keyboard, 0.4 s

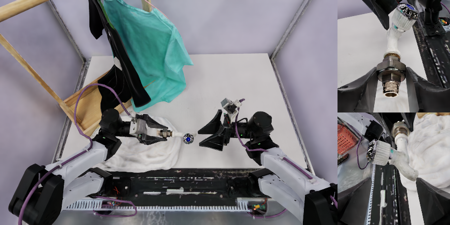R 101 650 263, -100 -1 7, 5 51 86, 68. L -39 659 281, 100 2 -6, -6 17 -98, 40. Camera 856, -3 87 49, 100 3 0

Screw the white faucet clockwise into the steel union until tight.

R> r1 i46 l3 L> a1 f1 w1 k46 j3 x40
